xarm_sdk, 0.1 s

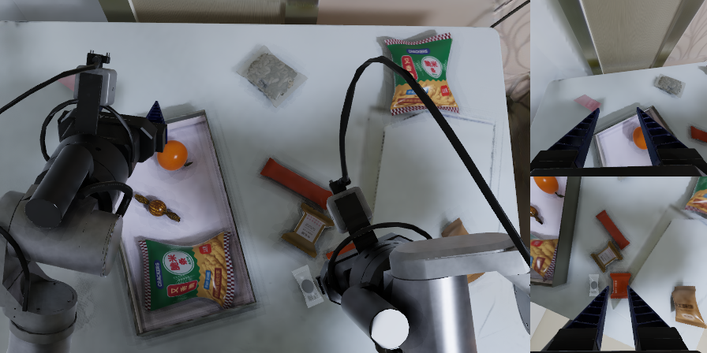R 327 -75 73, 37 17 -91, 42 -91 0, 35. L 529 231 110, 81 -9 -58, -12 -99 -1, 70. Camera 189 38 913, 28 0 -96, 2 -100 0
right.set_servo_cartesian([326.9, -74.5, 72.8, 180.0, -23.8, 24.8])
right.set_gripper_position(284)
left.set_servo_cartesian([529.5, 230.8, 109.8, -178.9, -54.4, -7.9])
left.set_gripper_position(577)

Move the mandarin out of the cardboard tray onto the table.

right.set_servo_cartesian([341.6, -97.3, 80.1, 180.0, -26.2, 24.1])
right.set_gripper_position(295)
left.set_servo_cartesian([529.5, 226.7, 113.4, -178.4, -50.6, -8.3])
left.set_gripper_position(572)
